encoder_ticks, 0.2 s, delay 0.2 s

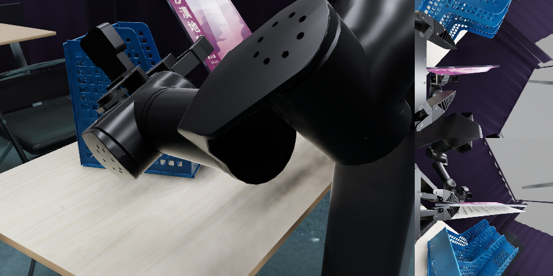R joints 39 -19 7 -118 -49 8 59, 242 -49 207, 44 84 31, 73 -14 -67, 5. L joints 33 52 7 -121 73 13 -57, 295 152 273, 27 -95 18, -80 -11 59, 94. Camera -188 794 454, 52 -76 -39, -82 -57 0
2488,1834,2123,705,1487,2144,2721,5,2429,2637,2125,677,2875,2193,1395,94

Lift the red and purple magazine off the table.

2452,1823,2157,722,1482,2099,2710,0,2383,2640,2094,701,2885,2207,1364,94
